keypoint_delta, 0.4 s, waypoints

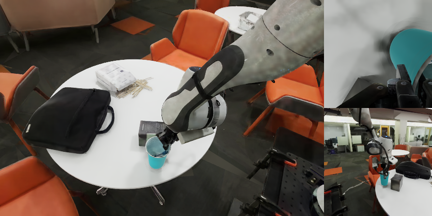R 61 638 414, -20 97 -12, -84 -23 -49, 9. Camera 739, 5 71 70, 100 -7 0

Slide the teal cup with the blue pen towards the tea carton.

R486508506506502503497501500
